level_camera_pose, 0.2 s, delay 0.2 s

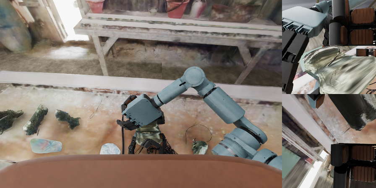R -2 510 341, 2 44 90, 95 -28 12, 142, tips -78 -44 123, -124 -202 93, -99 -215 89, -14 -82 62, 6 -92 53. L 31 579 242, -2 -27 96, 100 -2 2, 91, tips -82 61 117, -95 167 113, -66 167 113, -12 82 60, 8 92 52. Base. Head 0 50. Camera 679, 0 77 64, 100 0 0
R500627335502544590595472512142t500500500i500500500m500500500r500500500l500500500 L508645310498473596600498502091t500500500i500500500m500500500r500500500l500500500 B500500500 E500500

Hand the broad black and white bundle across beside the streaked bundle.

R500628335503547588596473512145 L508645310498473596600498502042i500501500l500500499
